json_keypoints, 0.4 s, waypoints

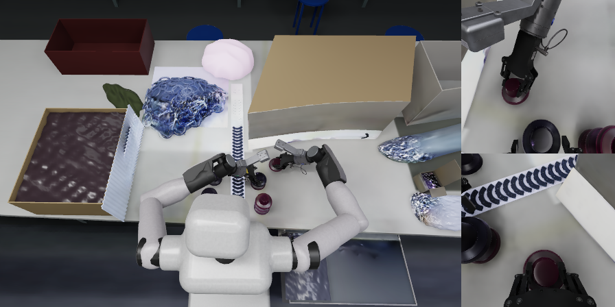R 503 -238 47, 24 55 -80, 92 -39 0, 42. L 405 -131 105, 18 -57 -80, -96 -29 -1, 70. Camera -112 -23 1326, 46 2 -89, 2 -100 -1
{"right": {"points": [474.8, -304.3, 143.3, 474.8, -226.0, 47.3, 531.5, -250.3, 47.3]}, "left": {"points": [382.8, -62.3, 200.6, 361.7, -144.3, 104.4, 448.1, -117.8, 105.2]}}

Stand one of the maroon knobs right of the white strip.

{"right": {"points": [474.9, -304.3, 133.6, 480.2, -228.3, 37.6, 526.2, -248.0, 37.6]}, "left": {"points": [382.4, -72.8, 176.9, 373.3, -151.3, 81.0, 434.6, -132.2, 81.1]}}
